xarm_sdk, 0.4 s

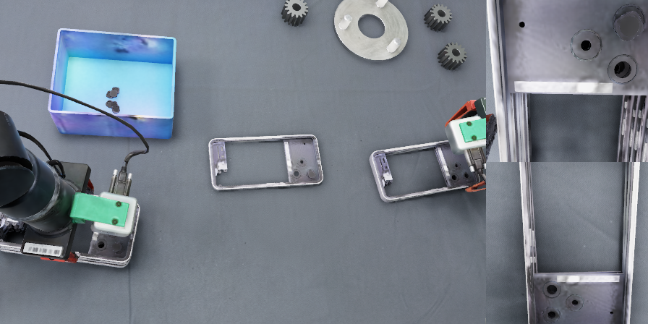R 370 -265 79, -2 19 -98, 100 7 0, 93. L 305 290 60, -3 -18 -98, -98 21 -1, 80. Camera 163 197 696, 31 -19 -93, -9 -98 17
right.set_servo_cartesian([369.8, -265.0, 79.0, -179.8, -11.1, 94.1])
right.set_gripper_position(839)
left.set_servo_cartesian([305.1, 290.0, 59.5, -179.5, -10.6, -102.5])
left.set_gripper_position(726)

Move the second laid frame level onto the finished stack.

right.set_servo_cartesian([369.7, -264.9, 78.9, -179.7, -11.1, 94.2])
right.set_gripper_position(850)
left.set_servo_cartesian([304.2, 291.5, 53.4, -180.1, -10.7, -102.7])
left.set_gripper_position(850)
